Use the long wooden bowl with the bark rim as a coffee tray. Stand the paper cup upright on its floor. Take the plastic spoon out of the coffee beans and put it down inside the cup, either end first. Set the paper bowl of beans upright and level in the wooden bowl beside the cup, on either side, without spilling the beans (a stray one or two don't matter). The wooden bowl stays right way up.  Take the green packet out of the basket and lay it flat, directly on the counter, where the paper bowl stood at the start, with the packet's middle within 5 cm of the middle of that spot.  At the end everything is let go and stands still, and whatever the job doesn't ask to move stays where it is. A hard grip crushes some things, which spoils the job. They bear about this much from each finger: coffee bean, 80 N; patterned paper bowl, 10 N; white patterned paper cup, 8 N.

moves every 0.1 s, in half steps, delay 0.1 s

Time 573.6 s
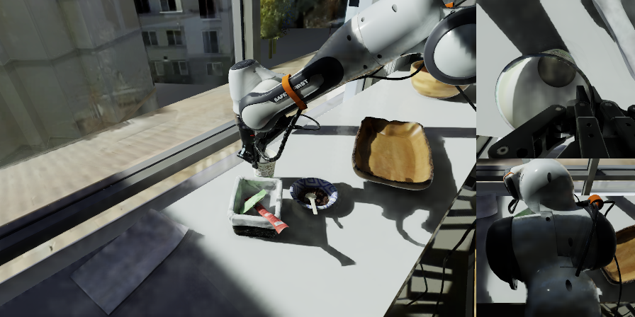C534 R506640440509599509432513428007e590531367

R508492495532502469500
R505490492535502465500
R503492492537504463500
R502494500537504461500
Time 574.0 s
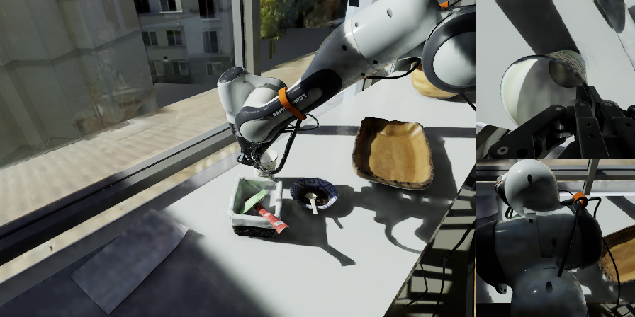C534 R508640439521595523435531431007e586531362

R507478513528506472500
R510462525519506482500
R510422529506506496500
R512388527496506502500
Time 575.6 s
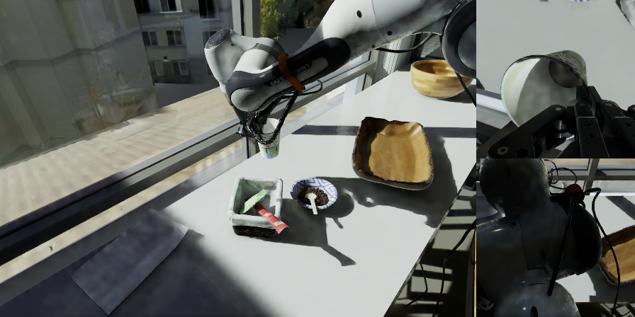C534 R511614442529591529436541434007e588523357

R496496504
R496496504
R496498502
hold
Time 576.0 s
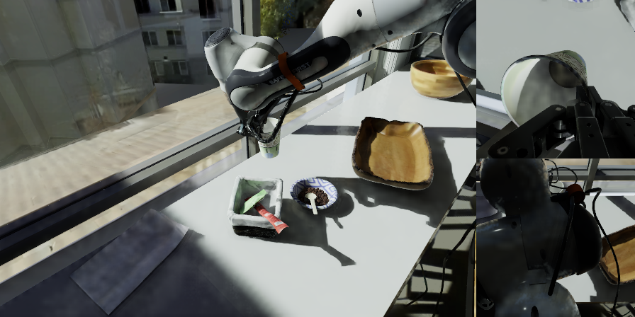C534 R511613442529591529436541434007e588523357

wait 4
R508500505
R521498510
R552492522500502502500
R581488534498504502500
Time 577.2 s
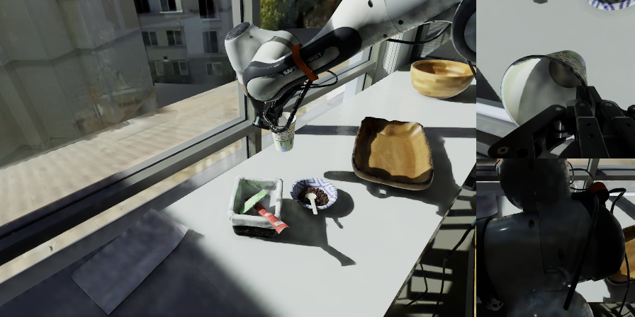C534 R527612452531592525432540438007e595519361

R688478545495520512500
R686482541495522514500
R684486539497524514500
R682490539497524514500
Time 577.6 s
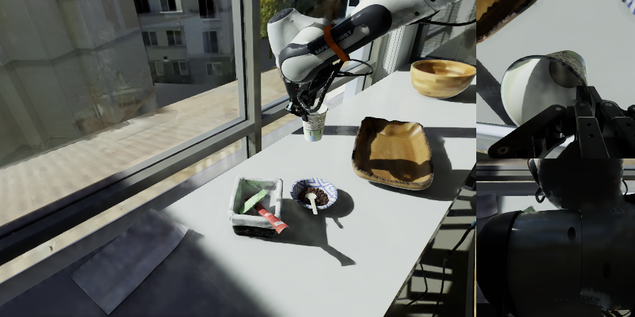C534 R554609464530594518424535445007e606511363

R678494542497526514500
R676498544497526514500
R674502546499524514500
R672506548499524514500
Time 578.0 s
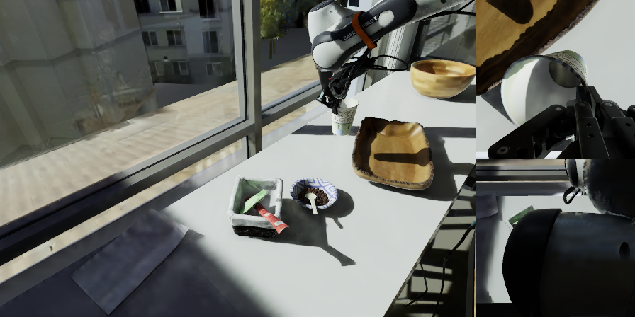C534 R582609474527596511415529456007e616507365

R669512551501522514500
R667516553501522512500
R665530555501520512500
R661542559503518510500
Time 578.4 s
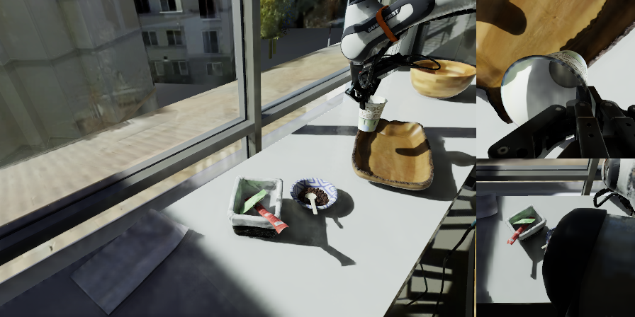C534 R609611482523597506409524467007e624507370

R650566562504510506500
R638580565504506504500
R601590554
R570594547
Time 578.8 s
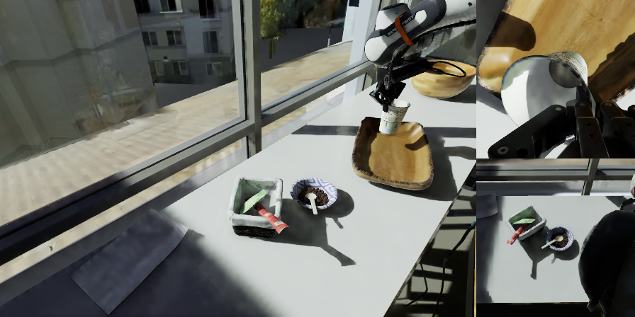C534 R632619489520598503406520473007e630511376

R537574533
R516552525506498500500
R506530520506498500500
R503516516506498500500
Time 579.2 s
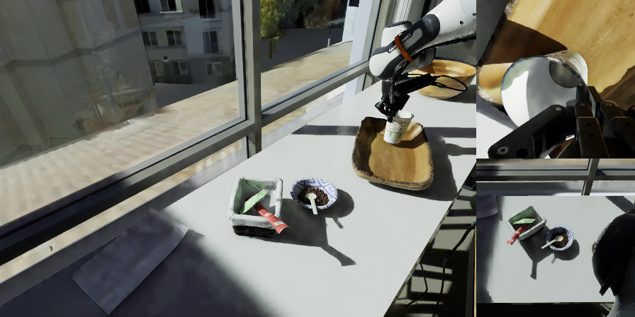C534 R639631493520598503406520473007e632517382

R505512514506498502500
R505514512506500502500
R507516511
R507516509
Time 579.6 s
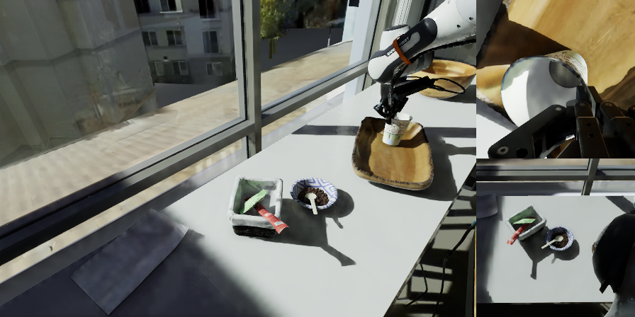C534 R639633493520598503406520473007e632519383

R507512509
R507506509
R507502509
R507500509
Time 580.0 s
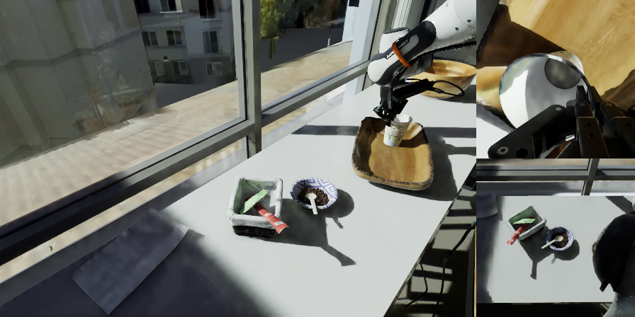C534 R639635493520598503406520473007e632520383

R507500507
R504502504
hold
R502502496
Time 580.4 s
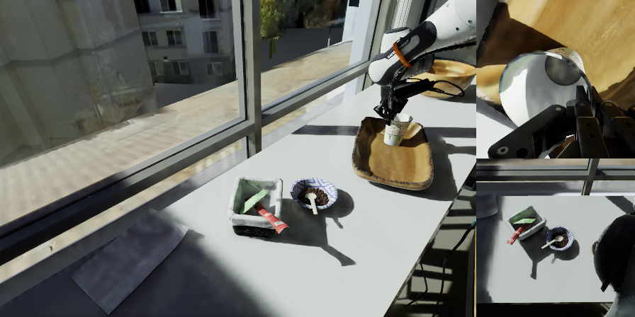C534 R640635495520598505406520474007e632520383

R500502496
R500500494
R500500496
R500498496
R500498496
R500498496
R498496498
R498496498
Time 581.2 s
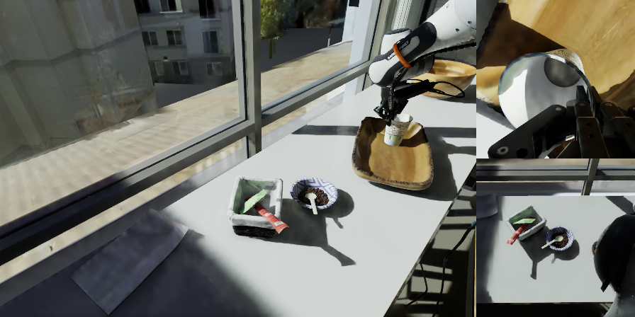C534 R640636495520598506406520474007e632520384

R498496498
R500496498
R500496498
R500496498
R500496498500500500515
R500496496500500500515
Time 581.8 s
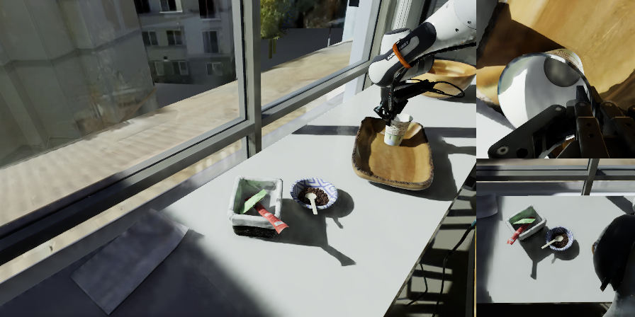C534 R640636495520598506406521473008e632520383

R500498496500500500513
R500498496
R500488496498500502500
R498476498498500504500
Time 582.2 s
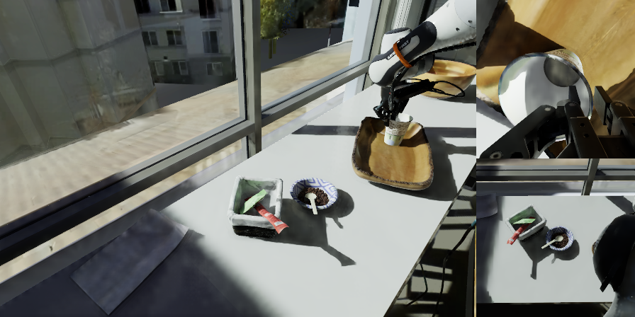C534 R640635495520598506406520473022e632519383

R492446495495500510510
R489422491493500517510
R473412468493500515508
R458410451495502510500
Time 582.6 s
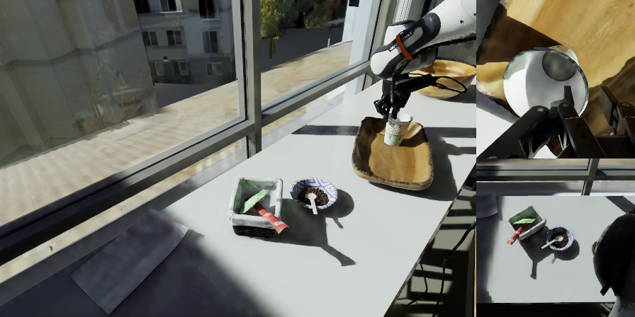C534 R639628494515599506405516473032e632516381

R425426414495506508500
R398440380496512506500
R380454355496518506500
R373462342498522506500
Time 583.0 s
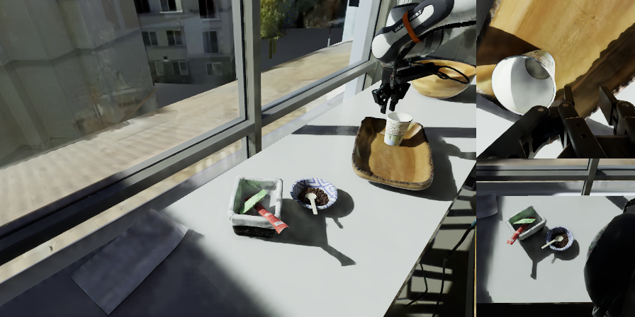C534 R628617485511599505404512475032e632507372

R377468339500524504500
R383474341504524504500
R387480347506524504500
R390484350506526502500
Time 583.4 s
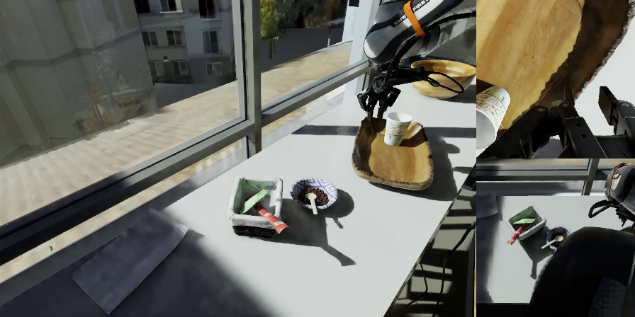C534 R606613462507600502401507485032e631497357

R390490354508526501500
R390492358508528501500
R389498363510528501500
R389502367510526501500
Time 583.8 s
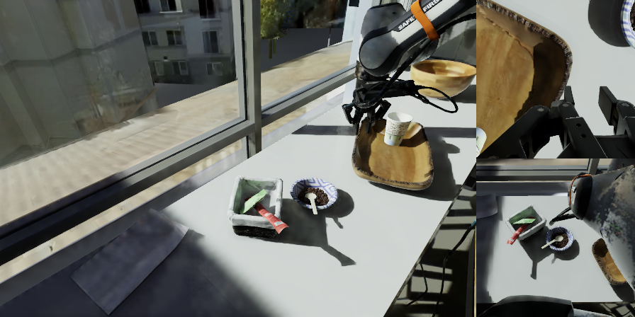C534 R587613439504600502400504497032e631491344

R389510371510526501500
R387516373510526503500
R388528379510524503500
R386536383510524501500
